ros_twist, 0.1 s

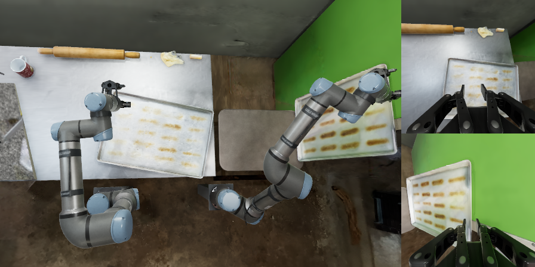R 463 -978 654, -2 -79 -62, -2 -62 79, 29. L 504 220 352, 22 -18 -96, -8 -98 16, 46. Camera 158 5 1632, 15 -14 -98, -2 -99 14

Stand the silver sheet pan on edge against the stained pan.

right_twist: {linear: {x: 0.000, y: 0.000, z: 0.000}, angular: {x: 0.00, y: 0.00, z: 0.00}}
right_gripper: {position: 0.030}
left_twist: {linear: {x: -0.130, y: 0.202, z: 0.076}, angular: {x: 0.11, y: -0.25, z: 0.09}}
left_gripper: {position: 0.046}
